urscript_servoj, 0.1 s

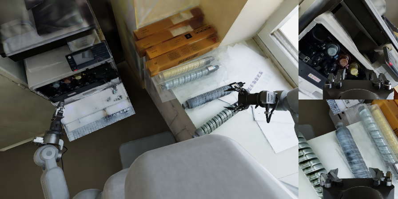R joints 18 -40 -43 120 33 -4 -72, 274 -441 122, 41 30 -86, 90 -29 33, 80. L joints 84 -54 -56 -109 -87 24 6, 509 394 69, 97 -21 -9, -7 -65 76, 52. Camera 113 3 839, 34 -9 -94, -26 -97 0
servoj([0.3097, -0.7037, -0.7543, 2.0969, 0.5732, -0.0668, -1.2529]) # right
rq_move(27) # right
servoj([1.4680, -0.9485, -0.9773, -1.8993, -1.5122, 0.4265, 0.1051]) # left
rq_move(106) # left

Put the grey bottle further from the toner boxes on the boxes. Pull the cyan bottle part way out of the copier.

servoj([0.2910, -0.7525, -0.7022, 2.1483, 0.5086, 0.0421, -1.3253]) # right
rq_move(26) # right
servoj([1.4075, -0.9561, -0.9241, -1.8173, -1.6307, 0.4020, 0.0854]) # left
rq_move(109) # left
